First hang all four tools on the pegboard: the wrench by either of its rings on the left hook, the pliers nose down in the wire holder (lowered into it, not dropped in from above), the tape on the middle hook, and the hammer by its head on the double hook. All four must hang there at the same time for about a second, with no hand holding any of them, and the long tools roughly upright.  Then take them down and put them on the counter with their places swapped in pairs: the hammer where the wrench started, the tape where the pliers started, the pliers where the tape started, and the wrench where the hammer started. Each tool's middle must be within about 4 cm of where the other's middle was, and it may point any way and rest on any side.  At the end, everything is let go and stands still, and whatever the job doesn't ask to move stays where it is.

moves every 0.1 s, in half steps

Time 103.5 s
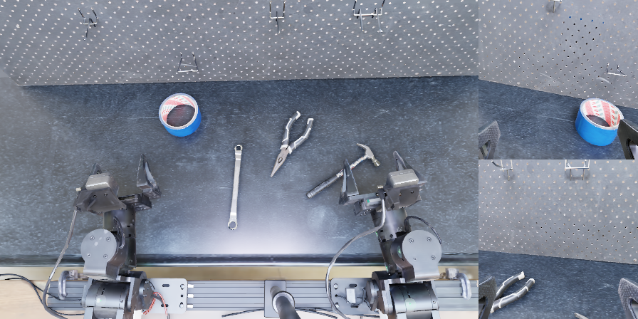C574 R550678303484506599599504516093 L432681304489510599598485512093

L513506500491504498460
L524510501481508495460
L552514502462518491470
L569498502454522488487
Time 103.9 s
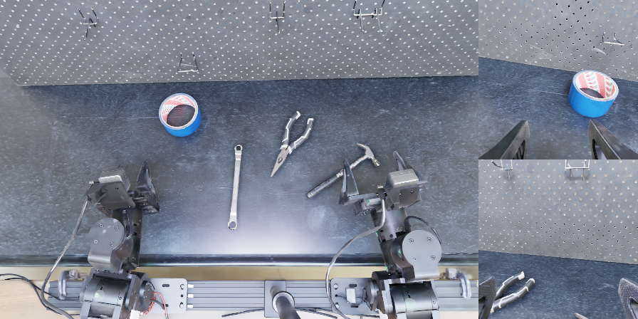C574 R550678303484506599599504516093 L438689304498531595599485507045

L588490507442524486494
L598494510434522488500
L604498512429518491500
L608500514430516492500
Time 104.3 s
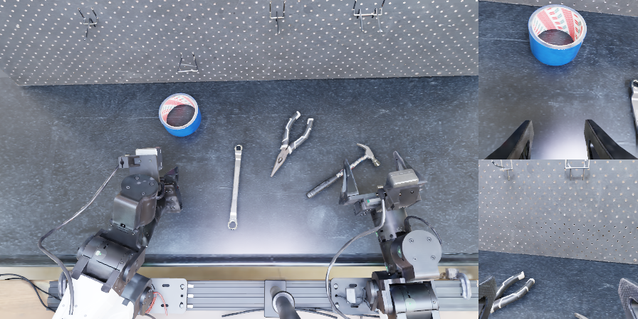C574 R550678303484506599599504516093 L454695302510572569599487499042

L613502516430514497500
L621504516427512500500
L622504518432510503500
L619502518438508506500
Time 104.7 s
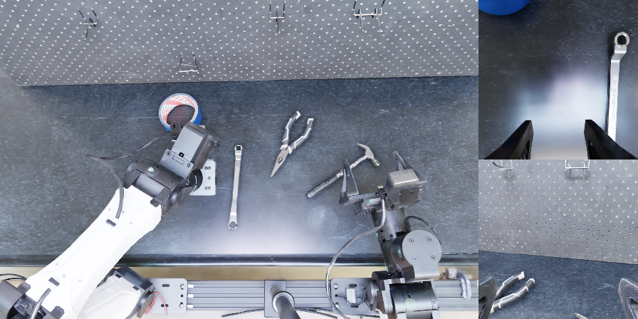C574 R550678303484506599599504516093 L470700302505597525600495496042

L604500519452506506500
L592502517460504507500
L569498515474502505500
L556496515484502501500
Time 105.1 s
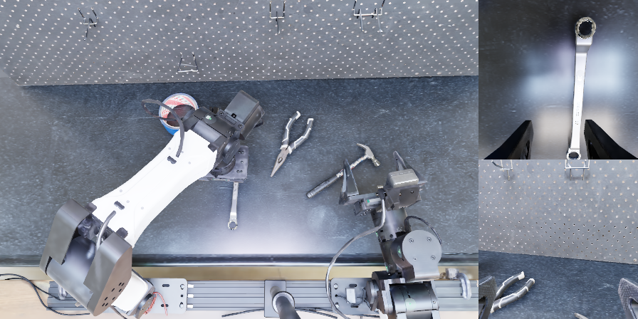C574 R550678303484506599599504516093 L481703303498600500600502494042

L536490512494500498500
L527488511
L518490509
L518490509
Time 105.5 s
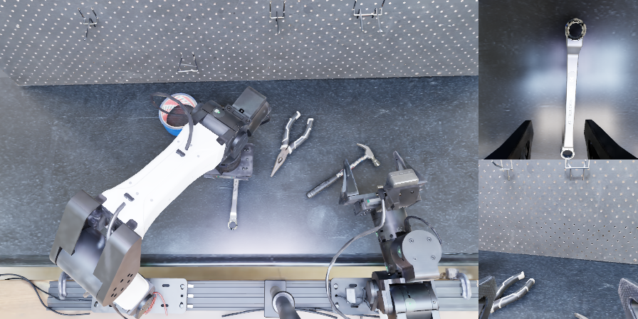C574 R550678303484506599599504516093 L483703303497600498600503494042

L517490508
L517490508
L512494507
L508498503
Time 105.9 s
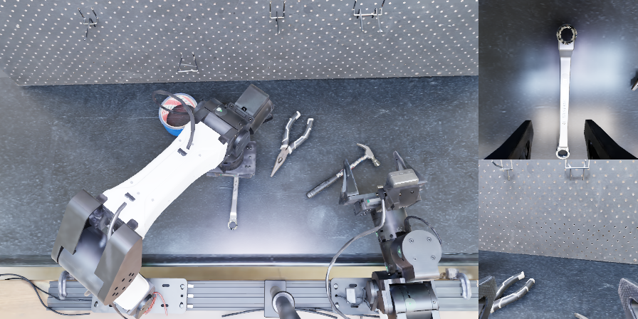C574 R550678303484506599599504516093 L485702304499600499600501494042

L503500502
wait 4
L502518497
L503536492500502500500
L502556487497504500500
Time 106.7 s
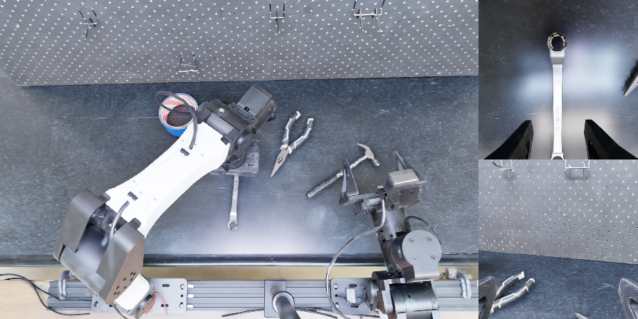C574 R550678303484506599599504516093 L487703305501600501600500493041

L493572477495504504500
L490574477494502505500
L486568479494502505500
L486558482495500504500
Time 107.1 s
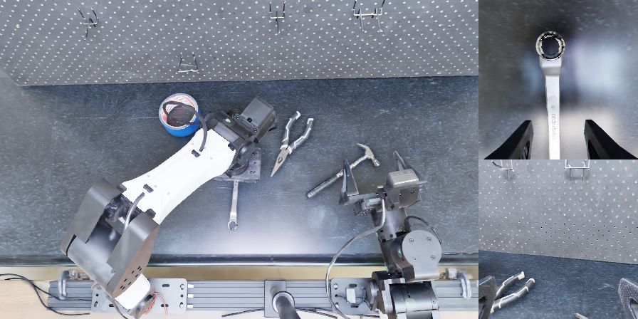C574 R550678303484506599599504516093 L487713304501600501600499492041

L486552482495500504500
L485536483495500504500
L485524483495500504500
L487516485
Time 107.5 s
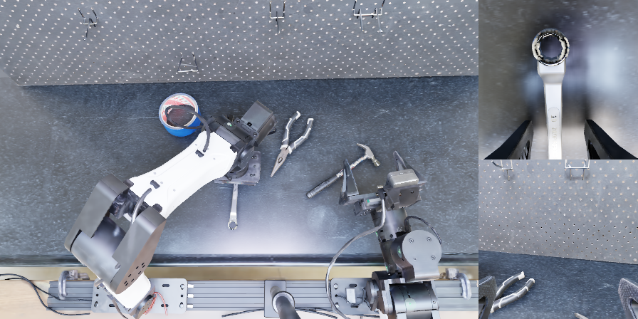C574 R550678303484506599599504516093 L487717304500600500600500492041

L487516488
L487516488
L487516488
L487512488
L487512488
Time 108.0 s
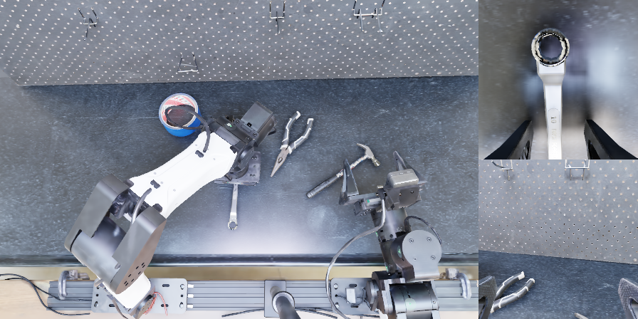C574 R550678303484506599599504516093 L487717304501600500600499492041

L487512488496500505460
L487512488496500505460
L488514489495500504483
L487514488496500505489
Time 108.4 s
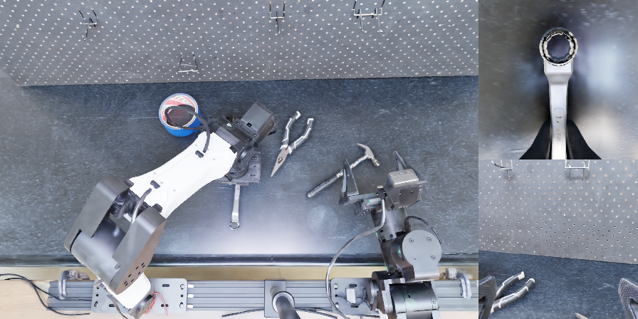C574 R550678303484506599599504516093 L487717304501600500600499492012

L487512488496500505489
L487512488496500505489
R491506508488500506500 L486494489496500505490
R482514514476500509500 L486476489496500505490
R464520531451504521500 L477452497502500501490
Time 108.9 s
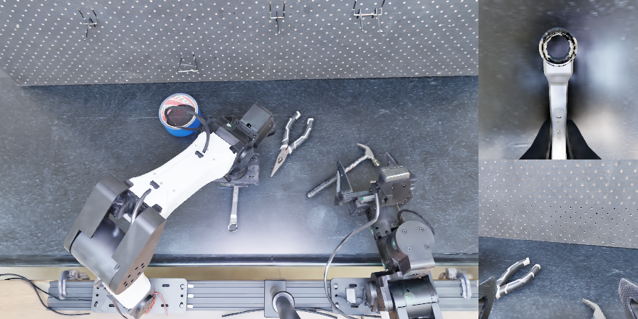C574 R547684304481520596598508518093 L486717302499600497600501492012

R457504543440510530500 L475428513510498493490
R448506558425520533500 L456410542531494476490
R443516565416528534500 L430402562546490462490
R435518572415538526500 L402408566557490461490
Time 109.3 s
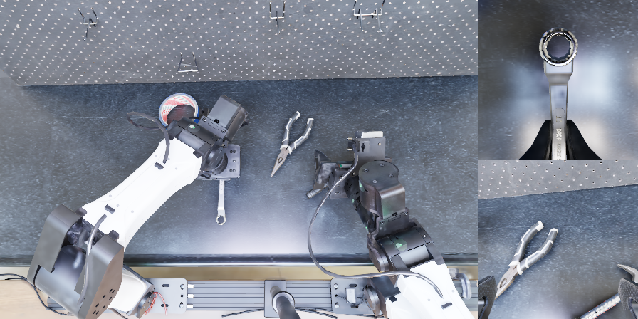C574 R537692311482564574597523503093 L477706307510599513599490499012

R429516577415544519500 L393414564562494464490
R425514581424548507500 L390418559566496472490
R424514583431550498500 L391418558570498481490
R432510576447546490500 L392420556573500490490
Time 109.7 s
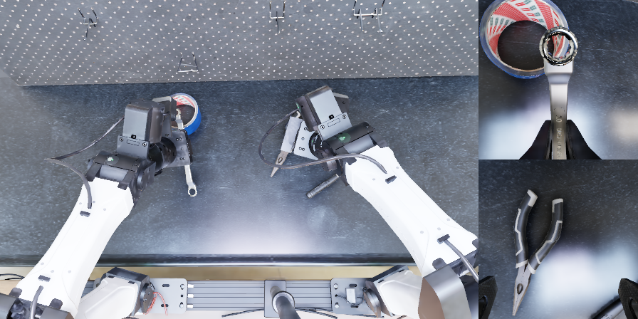C574 R526700319497595531595512472093 L457694320522583551596473502011

R440510572461542485500 L395420556574500496490
R456504557477532487500 L394422553574500509490
R466502547490524490500 L396422551572498517490
R481496531499514494500 L398424548571496526490
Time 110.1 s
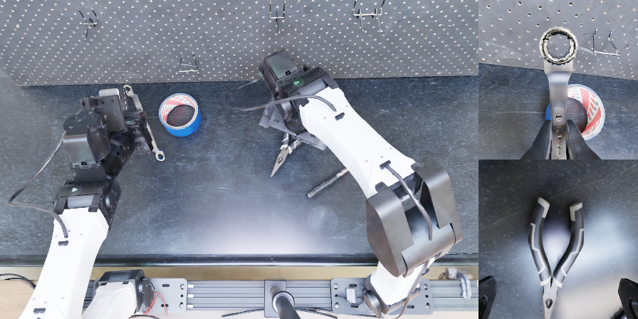C574 R519702326508599513591499457093 L438683331515554583597476498011

R489494524504508498500 L399426546569492532490
R495492516504506498500 L414438540557492534490
R496494515 L427456537545490534490
R496494515 L447476543528492526490
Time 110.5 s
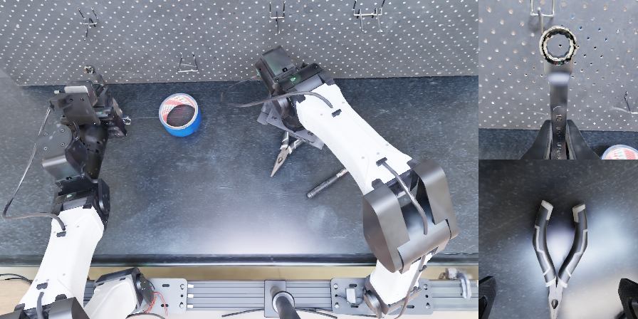C574 R518702327508599513589499455093 L424673340503523597600492498011

R496496515 L459482547518494519490
R499498512 L472482544509496512490
R500498507 L476466542510496510490
R499500504 L479446531514496511490
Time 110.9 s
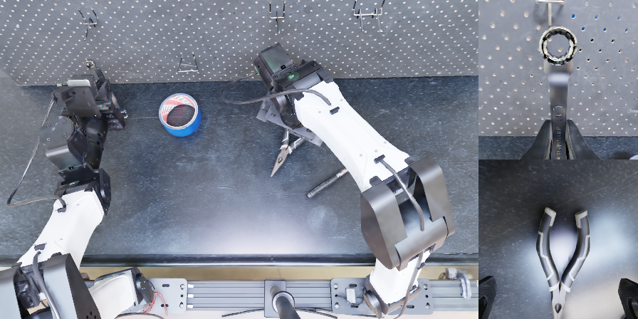C574 R518701329509599514589498454093 L422677345503524597600495499011

L483444522516496509490
L485448516514498508490
L483448515514498508490
L483450515514498508490
L483448515514496508490
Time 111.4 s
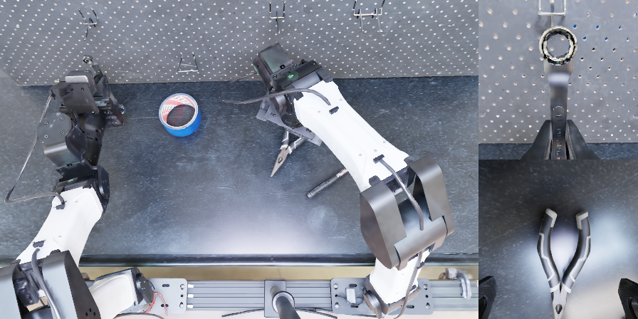C574 R518701329509599514589498454093 L421675347502522598600496499011

L487460510511496506490
L492476504506498505490
L494486501
L496488499
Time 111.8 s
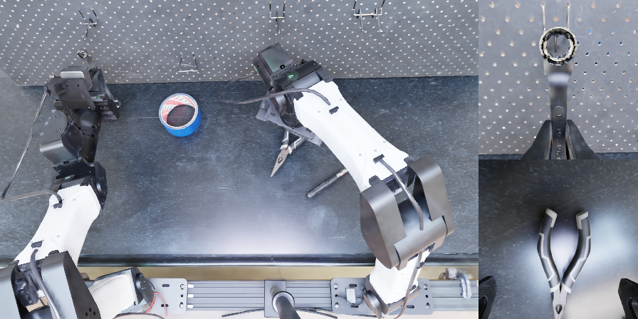C574 R518701329509599514589498454093 L420672348501519598600498499011

L497490500
L500492500
L500492500
L501494498
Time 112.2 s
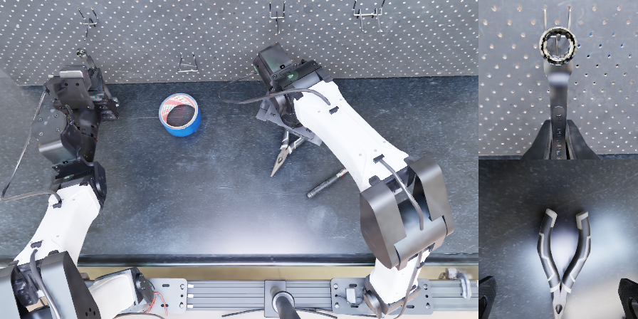C574 R518701329509599514589498454093 L419671348501519598600499499011

L501496498
L501496498
hold
hold
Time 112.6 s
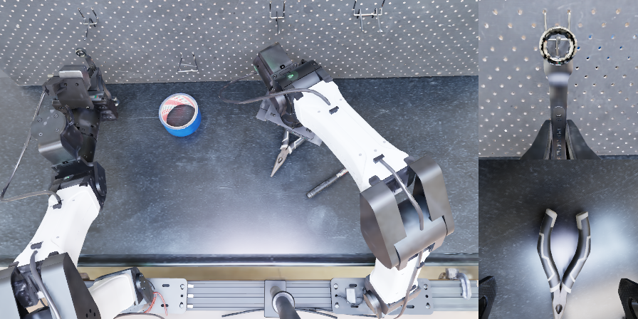C574 R518701329509599514589498454093 L420671348501518598600499499011

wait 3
R503516500
R506534499500504500500
R511554498498506499500
R517570491495508496500
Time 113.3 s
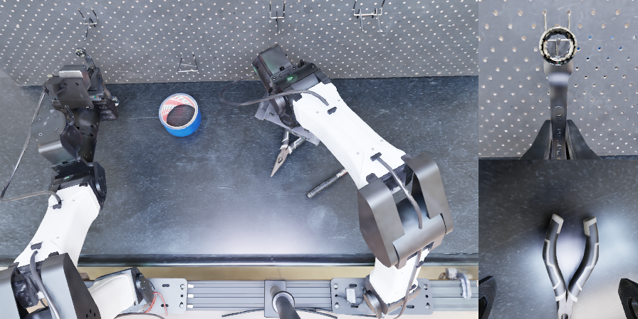C574 R517705330508598516589500454093 L420671348501518598600499499011

R521572489494506495500
R520568490495506496500
R519556492495504496500
R520550493495504496500
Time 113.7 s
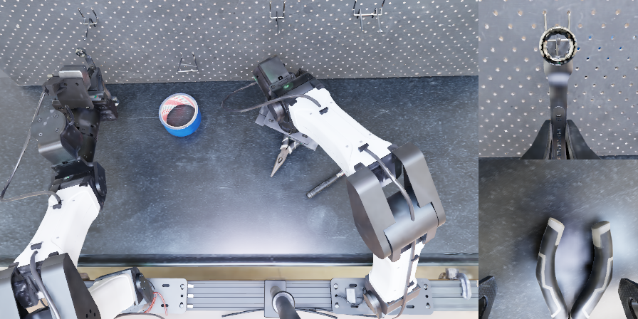C574 R517713330509598515588500453093 L420671348501518598600499499011

R519536492495504496500
R520524490495504496500
R518518489
R517516491
R517516491
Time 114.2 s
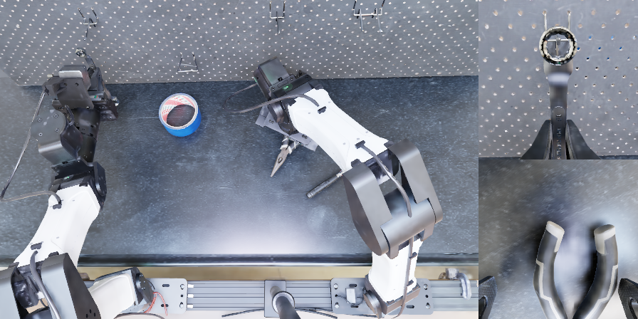C574 R518715330509599515588499453093 L420671348501518598600499499011

R518516489
R516512492
R510506497
R507506498
R507506498
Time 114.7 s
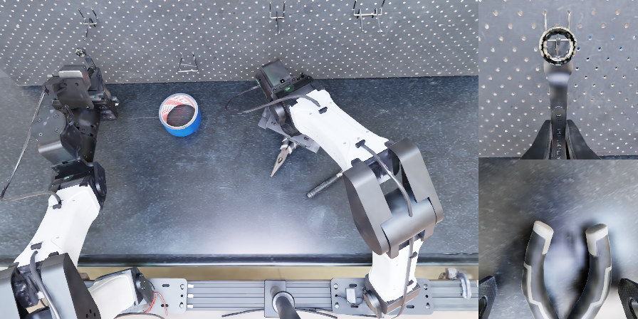C574 R519716330510599513588498452093 L420671348501518598600499499011

R507506498500502500460
R507506498500502500460
R509504494498502499460
R508504493498500499460
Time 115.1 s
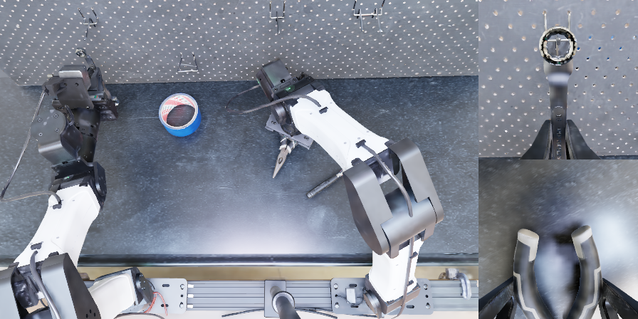C574 R519717330509599514588499452059 L420671348501518598600499499011

R508504493498500499460
R508504493497500498460
R508484493 L501504508
R505464494 L502506517498498499490
R497442500504498498490 L501508521
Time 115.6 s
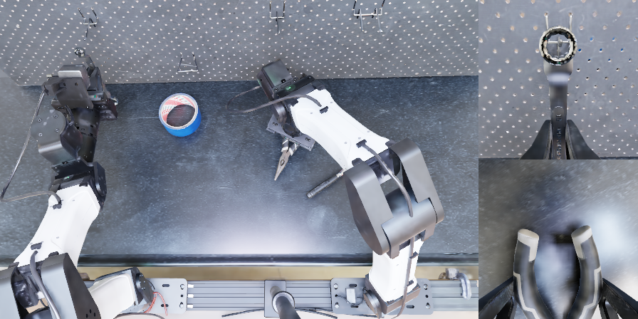C574 R520716328511599511588495452059 L419670348500518598600499500011

R483424512512494501490 L501510526
R457404530536478502490 L503508530
R436388542559464502490 L503506530
R409374544578446497490 L505504524
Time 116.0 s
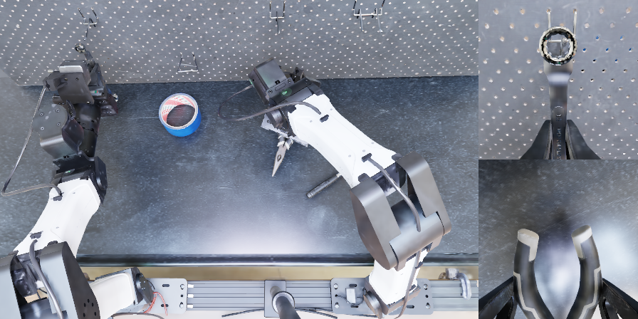C574 R514707332509595528592503460059 L419671350499518598600500501011

R407380530581440486490 L505504516
R409386527584442479490 L505504514
R414384527588448474490 L505504514
R414378527590460471490 L505504514
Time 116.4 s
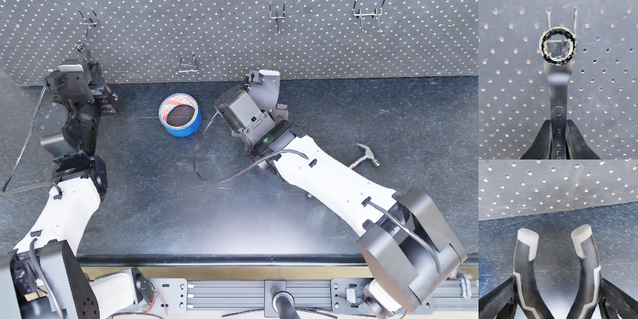C574 R496693337496571571599512493059 L419671351499518598600500501011

R414372527590470468490 L505504514
R413368525589482469490 L503504510
R413374525586494470490 L504502505
R413398522573506470490
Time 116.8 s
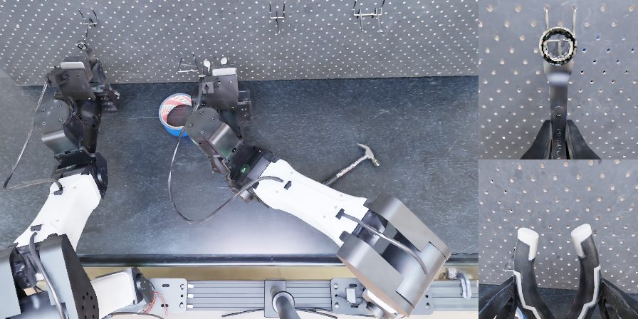C574 R477673343489526596599508509059 L419672352499518598600499501011

R411412521563514470490
R416404521553516480490
R427394517544518488490
R447410510532514491490
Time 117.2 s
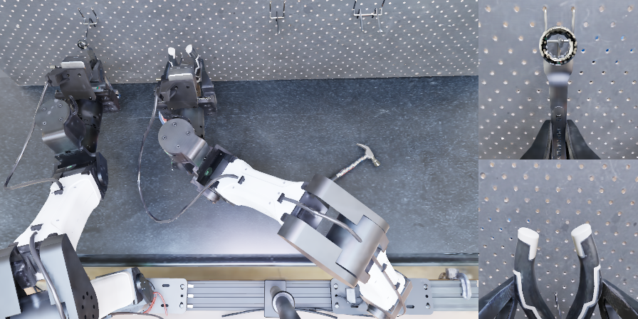C574 R464664347497498600600500503059 L419672352499518598600499501011

R459428504522510494490
R473446499514506495490
R478454496510502500490
R480456493509498502490
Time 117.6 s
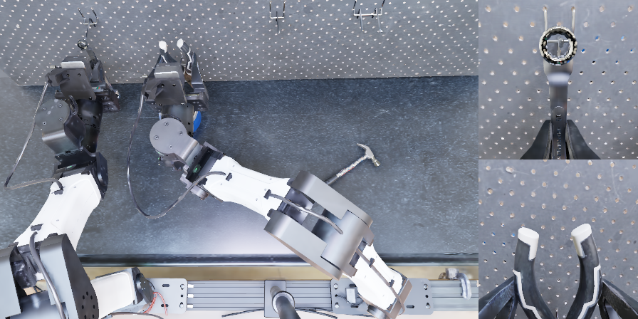C574 R462661349502494600600496498059 L419672352499518598600499501011

R480456493509496504490
R478456493508496506490
R478460493506496505490
R482466494506496505490
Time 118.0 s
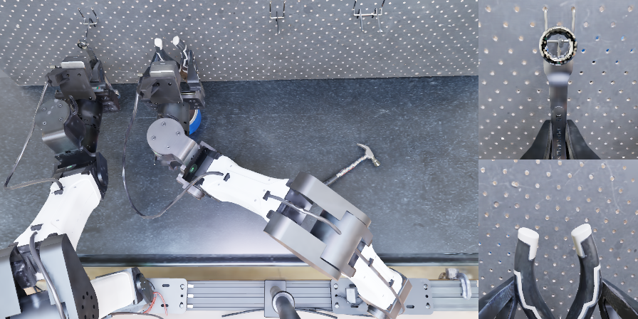C574 R461658348502491600600497498059 L419672352499518598600499501011

R491480496
R496490499
R497494500
R498494499
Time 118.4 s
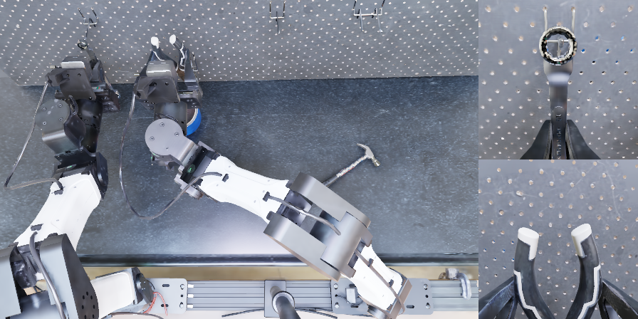C574 R460656348501490600600498498059 L419672352499518598600499501011

R498498499
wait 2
L501500506
L502500511
L503502515
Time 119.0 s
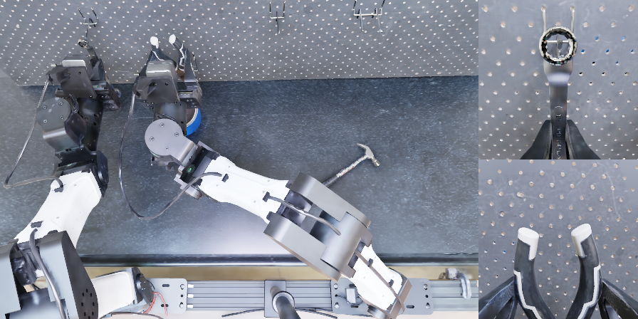C574 R460656348501490599600498498059 L420672353500519598600499501011

L502502517
L499502517
L497502510
L497504510
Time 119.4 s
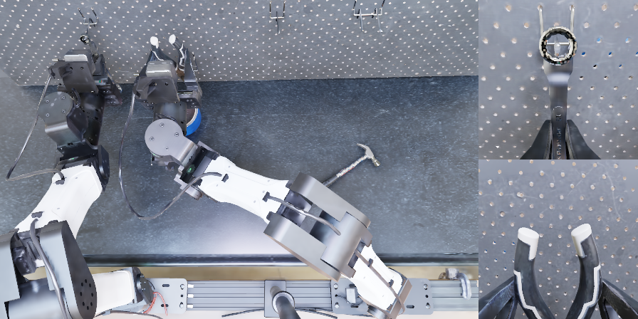C574 R460656348501490599600498498059 L420672356500518598600499501011

L499504512
L500506510
L499504512503500500490
L498504513
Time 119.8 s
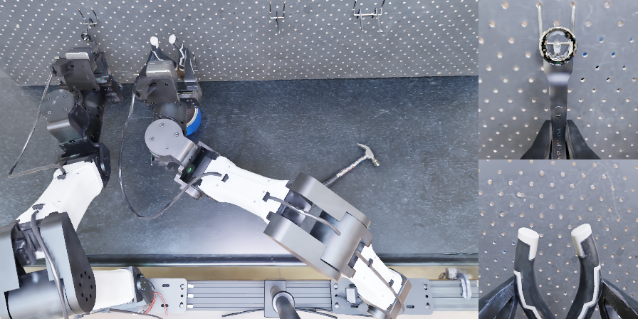C574 R460656348501490599600498498059 L420673358500518598600499500011

L499506514503500500490
L501506516503500500490
L501506516504500498490
L499508514504500498490
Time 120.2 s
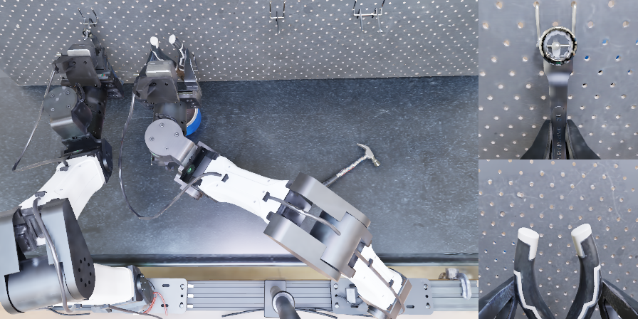C574 R460656348501490599600498498059 L420674361500515599600499500011

L499508514504498498490
L498508516503498500490
L498506516503500500490
L498506516506500499490
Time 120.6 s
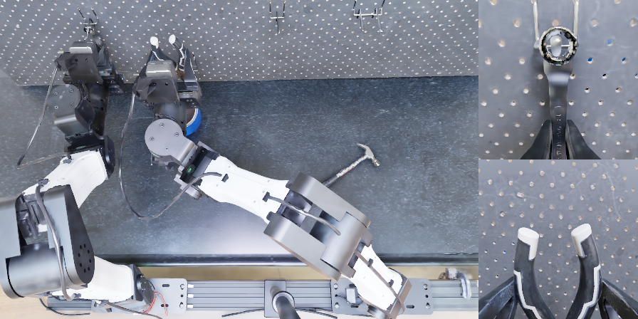C574 R460656348501490599600498498059 L420674364500511599600499500011

L499506514
L500510510501500498490
L501506506
hold
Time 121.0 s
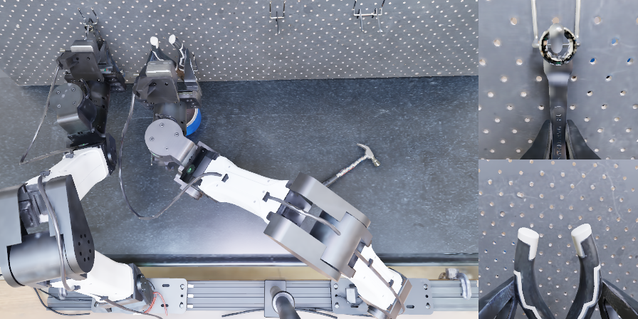C574 R460656348501490599600498498059 L420675365500510600600499500011

hold
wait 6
R504500521503500502490
R506498542508500506490
R506500565516498509490
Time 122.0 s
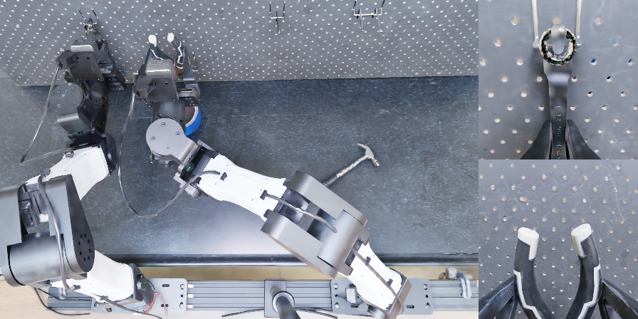C574 R459655350500487599600502500059 L420675365500510600600499500011

R513502585518500509490
R513524572510500503490
R505544549498500499490
R498560526491498498490
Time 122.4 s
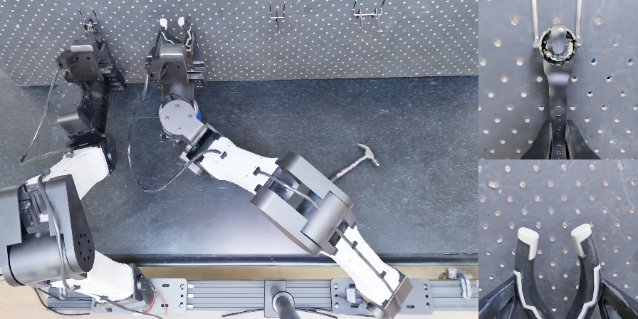C574 R462661360502483599600504499059 L420675365500510600600499500011

R498570516486498502490
R499568512488498503490
R502566507489500504490
R504566505492500501490
